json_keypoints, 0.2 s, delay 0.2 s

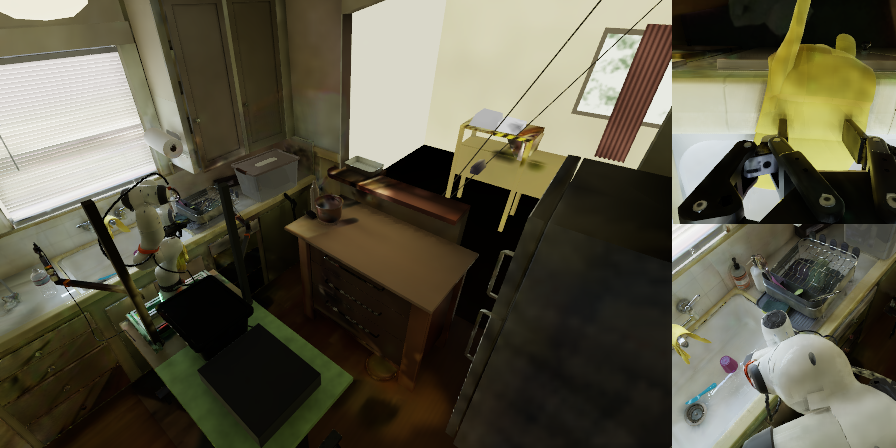R 350 -203 206, 1 0 -100, -3 100 0, 49. Camera -1650 438 1621, 54 -62 -57, -75 -66 0
{"arm": {"points": [348.8, -203.3, 326.1, 350.8, -237.9, 206.1, 348.7, -169.0, 206.0]}}

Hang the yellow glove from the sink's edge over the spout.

{"arm": {"points": [347.7, -201.2, 325.8, 347.9, -211.4, 205.8, 347.4, -191.2, 205.8]}}
